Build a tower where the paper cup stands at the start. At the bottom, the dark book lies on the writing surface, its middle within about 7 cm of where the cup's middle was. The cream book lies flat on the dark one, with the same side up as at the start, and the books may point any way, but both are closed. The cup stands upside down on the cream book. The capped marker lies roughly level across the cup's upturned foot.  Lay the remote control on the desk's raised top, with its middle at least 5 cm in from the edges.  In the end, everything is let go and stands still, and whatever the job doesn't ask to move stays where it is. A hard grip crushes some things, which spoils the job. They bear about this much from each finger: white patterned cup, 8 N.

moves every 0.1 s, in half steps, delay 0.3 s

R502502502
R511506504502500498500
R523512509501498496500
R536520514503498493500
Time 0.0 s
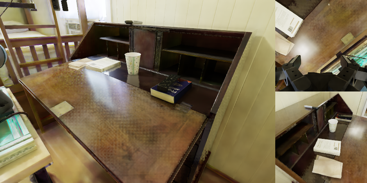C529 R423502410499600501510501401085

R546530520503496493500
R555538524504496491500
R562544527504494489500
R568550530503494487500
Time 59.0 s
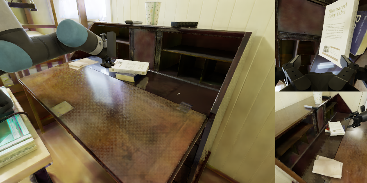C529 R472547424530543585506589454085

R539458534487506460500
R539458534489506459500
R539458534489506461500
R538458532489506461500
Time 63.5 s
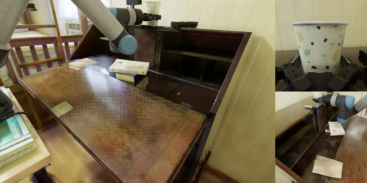C529 R525505471577500564564500423084

R495464495
R490458492
R467446473
R449438458
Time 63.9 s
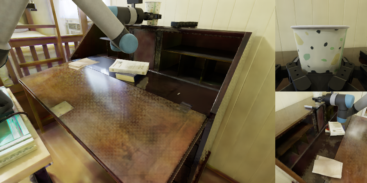C529 R526503472577500564564500423074

R434432445
R434430445
R433430441
R433432441
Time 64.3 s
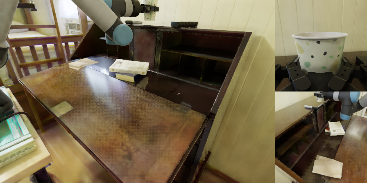C529 R519494467577500564564500423074

R456456461
R480480484
hold
hold
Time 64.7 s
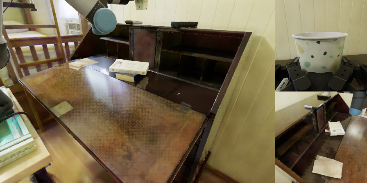C529 R508482457577500564564500423074

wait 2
R502504498
R503510495495500497500
R508520490488500494500
R511530485481500488500
R516542480478500484500
R519552477473500480500
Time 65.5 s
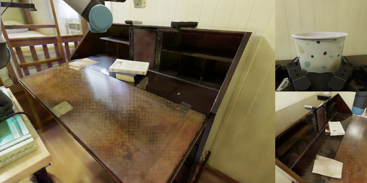C529 R507481456577500564564498423074

R520560473468500478500
R522566468464500475500
R521572465461500472500
R520576463458498470500
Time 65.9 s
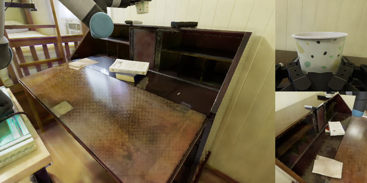C529 R510488452577501564562480424074

R517580459456498469500
R515580458456498467500
R514582454453498465500
R510582455453498465500
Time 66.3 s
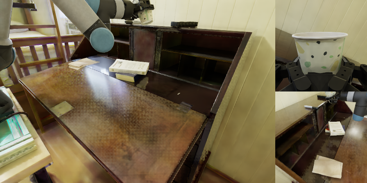C529 R513501446577503563557452433074

R507582451452498468500
R504580454454498467500
R502576452454496467500
R498572455456496467500
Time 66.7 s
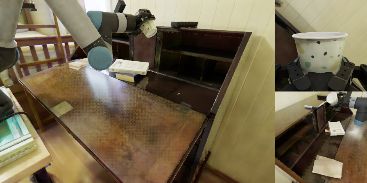C529 R516515438577505563544424452074

R495568458458496469500
R493562461460496470500
R492558463463496473500
R491552467468496475500
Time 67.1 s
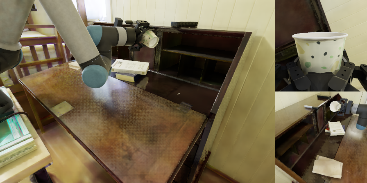C529 R516528430577507563527407477074

R489546472470498478500
R490538476475498481500
R493530479480498486500
R495522485485498489500
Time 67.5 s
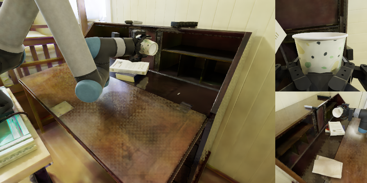C529 R515537424577508563511401499074

R496514491490498494500
R497508497
R498504498
R498504500
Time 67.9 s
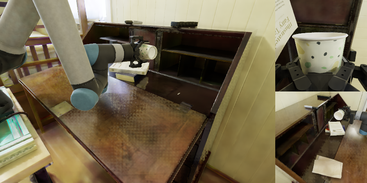C529 R514542421577508563502401510074

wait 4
R495504505486498493500
R491508512472496486500
R486510518460496478500
R486508518460494478500
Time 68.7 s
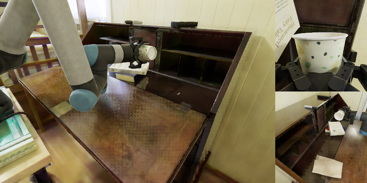C529 R513543420577509563501401513074

R486506518460494478500
R486504518462494478500
R482500520464494475500
R483498522463494473500
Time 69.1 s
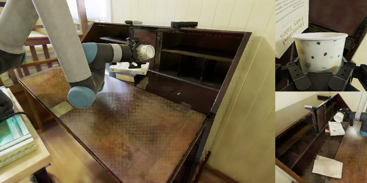C529 R511545423576514563489407535074

R483496522465492473500
R483496522465492473500
R482496520467492473500
R481496523465492471500
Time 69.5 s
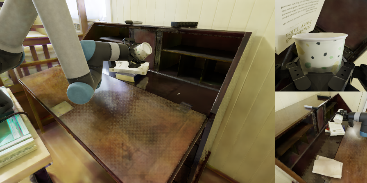C529 R508546426576517562476418552074

R481498523465492471500
R481500523465492471500
R483502522467492471500
R483504522467492471500
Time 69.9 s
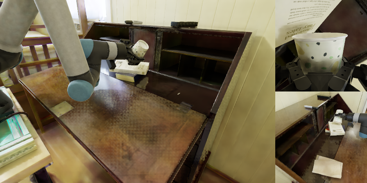C529 R505546430576517562460437566074

R483508522465492473500
R482510520465492473500
R482512520465492473500
R482514520467492471500
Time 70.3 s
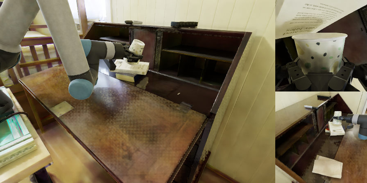C529 R502546434576517563446464576074

R489510513480496482510
R495504505490498492510
R500498500500500500510
hold
